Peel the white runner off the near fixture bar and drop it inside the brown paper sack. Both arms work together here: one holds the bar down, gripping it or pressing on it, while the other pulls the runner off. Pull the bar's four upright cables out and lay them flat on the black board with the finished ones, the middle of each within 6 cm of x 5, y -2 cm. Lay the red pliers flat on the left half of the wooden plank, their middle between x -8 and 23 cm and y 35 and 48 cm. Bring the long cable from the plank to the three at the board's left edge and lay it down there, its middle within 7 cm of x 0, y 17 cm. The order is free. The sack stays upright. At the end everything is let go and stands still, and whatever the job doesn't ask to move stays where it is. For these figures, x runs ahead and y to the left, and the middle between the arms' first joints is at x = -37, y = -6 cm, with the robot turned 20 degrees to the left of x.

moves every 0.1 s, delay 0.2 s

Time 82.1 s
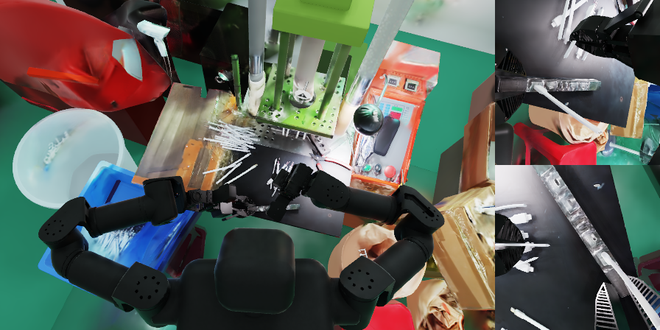C568 R522780348486595527415474546001e611731300 L501780326577564504505500400017e379720289

hold
R500500499500500500528
R500499500500500500528
R500493499498501503522
R499486498497501505508
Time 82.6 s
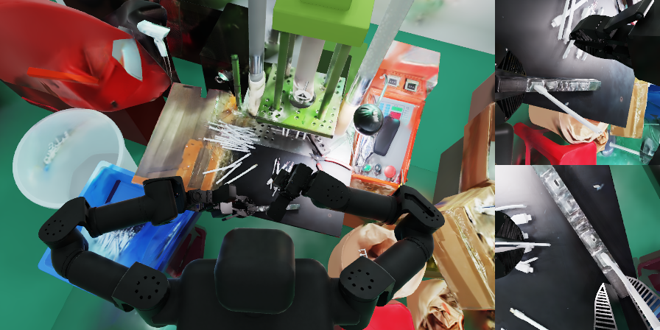C568 R522780348486595527415475546006e611731300 L501780326577564504505500400017e379720289

R499479495493504512500
R498477490489506519500
R500481486486508524500
R499486480483509527500
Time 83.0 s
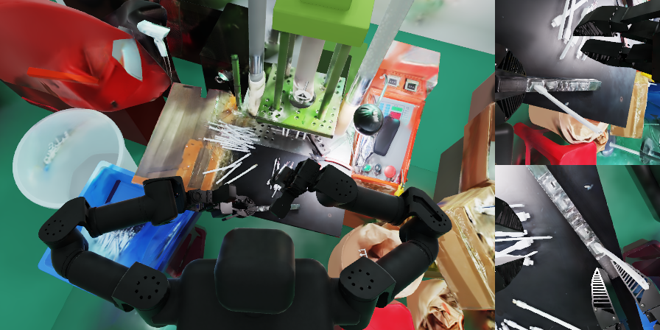C568 R521774345473595519421467551028e615729296 L501780326577564504505500400017e379720289

R500490478481510529500
R500492477480510530500
R502494477480510529500
R501494477479510529500
